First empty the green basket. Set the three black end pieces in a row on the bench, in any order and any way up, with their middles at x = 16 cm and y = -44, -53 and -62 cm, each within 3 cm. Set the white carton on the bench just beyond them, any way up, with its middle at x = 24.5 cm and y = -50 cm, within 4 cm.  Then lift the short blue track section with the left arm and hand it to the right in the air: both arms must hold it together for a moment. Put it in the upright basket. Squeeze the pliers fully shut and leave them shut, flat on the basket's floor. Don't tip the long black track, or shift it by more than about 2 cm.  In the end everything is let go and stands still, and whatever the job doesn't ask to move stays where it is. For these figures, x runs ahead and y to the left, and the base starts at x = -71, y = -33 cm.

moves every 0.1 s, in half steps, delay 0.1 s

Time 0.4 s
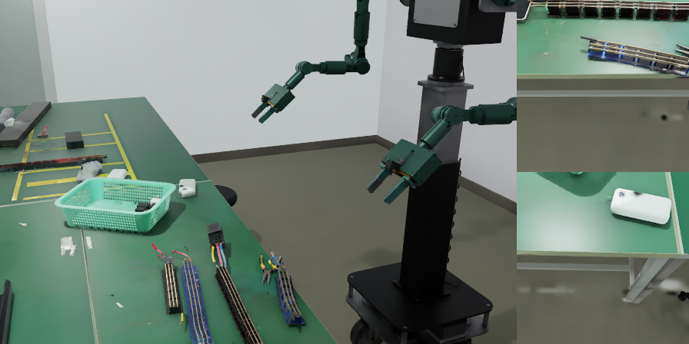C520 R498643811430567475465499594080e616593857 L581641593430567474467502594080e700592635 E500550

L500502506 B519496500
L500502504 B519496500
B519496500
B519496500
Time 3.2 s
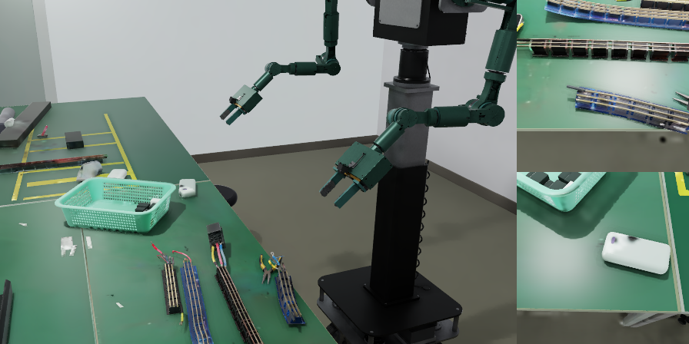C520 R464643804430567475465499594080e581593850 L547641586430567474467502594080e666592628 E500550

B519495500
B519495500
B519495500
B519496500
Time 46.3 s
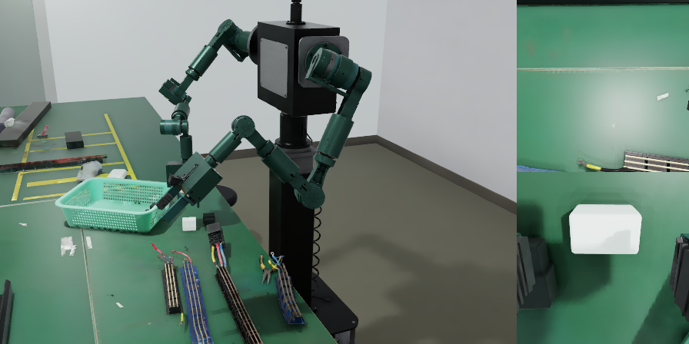C520 R435701712500600500400500492061e424614779 L437641565431567474467502594080e537641593 E500550

hold
hold
R496500499500506500500e502502501
R490494492498518499500e504506501
R482488486496532499500e507512505
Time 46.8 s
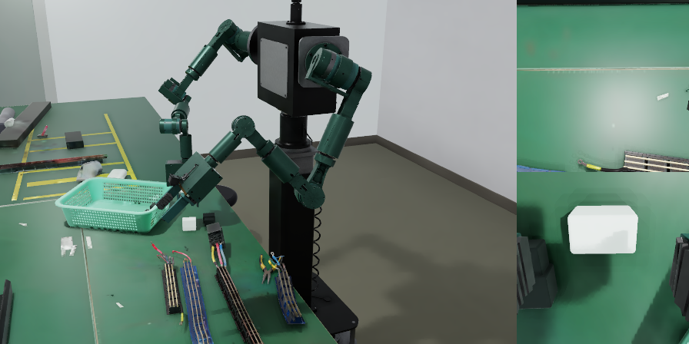C520 R434700711500600499400500498061e425615779 L437641565431567474467502594080e537641593 E500550

R470486484494546498500e510516508
R456484485492560499500e513520511
R445484492494570498500e515524512
R436486505497578497500e517524511
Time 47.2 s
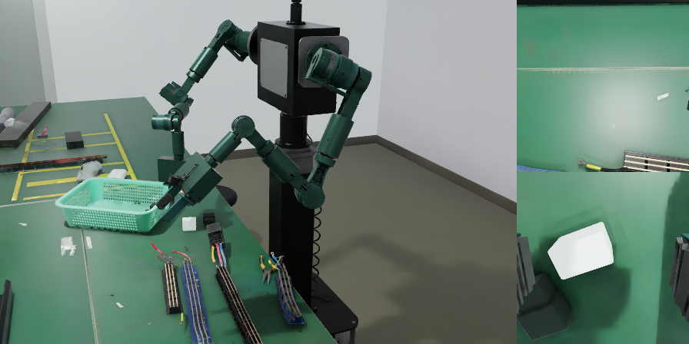C520 R427696708500600495406501535061e427618781 L437641565431567474467502594080e537641593 E500550

R427488517497584497500e518526515
R420494529498588495500e518526515
R422500547501590496500e518524515
R426504559504588495500e516522515
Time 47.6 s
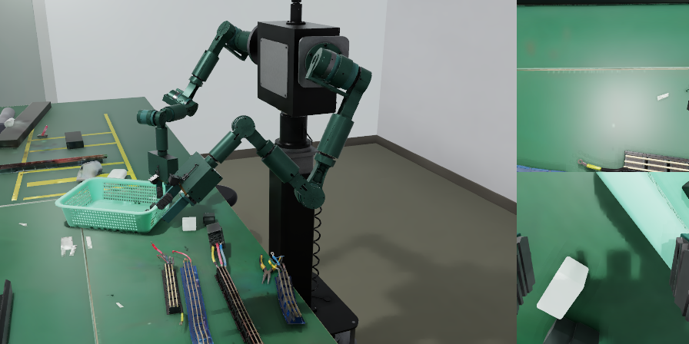C520 R409694714498600494455504589061e431624784 L437641565431567474467502594080e537641593 E500550

R431510568504580495500e513520516
R443512570506572496500e513518516
R458512565506560496500e511516511
R470510550505544498500e507512509
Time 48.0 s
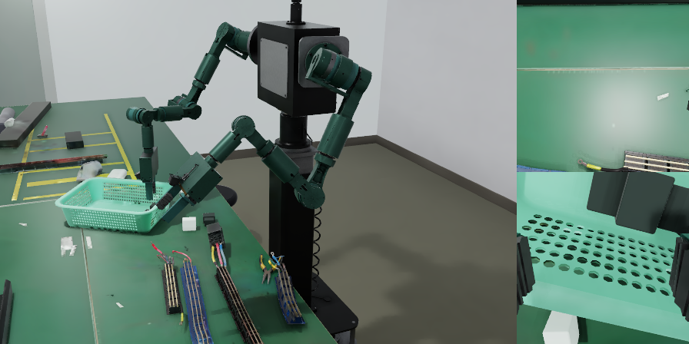C520 R396696727500600499508501600061e433627786 L438641565431567474467502594080e537641593 E500550

R482506530504524500500e504506506
R494502510502508501500e502502501
hold
hold
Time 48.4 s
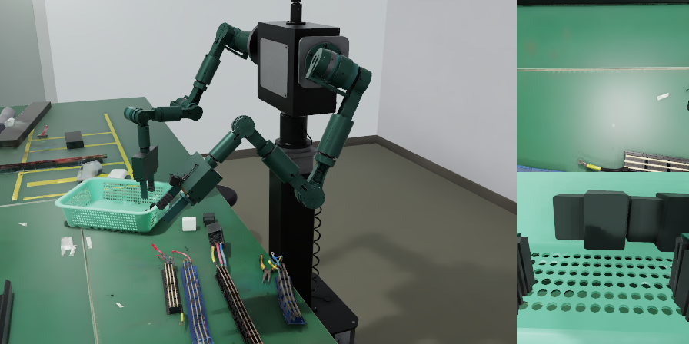C520 R394697731500600501519499598061e434628787 L437641565431567474467502594080e537641593 E500550

hold
hold
R501512503500502500488
R501524503498502499488
R501528503498502499495
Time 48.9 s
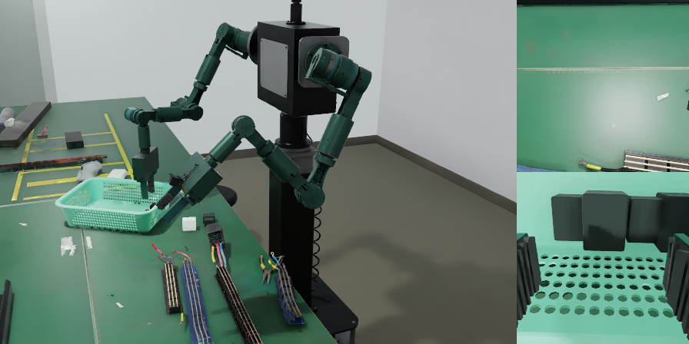C520 R394699732499600500520500598051e435629788 L437641565431567474467502594080e537641593 E500550

R501530503
R501528503500502500500
R501526503
R499522502500502500500
